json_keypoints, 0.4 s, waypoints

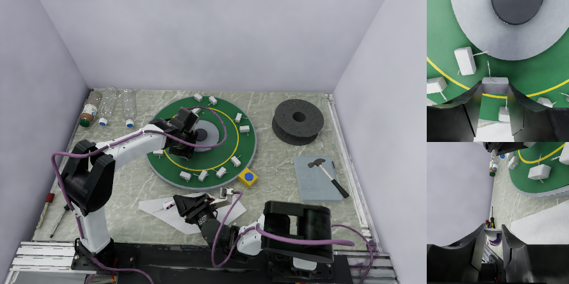R 169 71 115, 85 53 -9, 12 -35 -93, 26. L 365 81 60, 43 -10 -90, -23 -97 0, 38. Camera -104 -44 867, 54 2 -84, 3 -100 0
{"right": {"points": [67.5, 7.9, 126.5, 166.3, 79.1, 136.7, 171.6, 62.9, 93.9]}, "left": {"points": [313.8, 93.0, 167.7, 358.5, 52.4, 60.0, 371.9, 108.8, 59.9]}}

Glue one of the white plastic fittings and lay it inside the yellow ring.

{"right": {"points": [67.4, 8.0, 126.3, 166.6, 78.0, 134.0, 171.3, 64.0, 96.6]}, "left": {"points": [310.3, 97.5, 154.6, 350.6, 50.9, 45.3, 367.2, 122.6, 45.6]}}
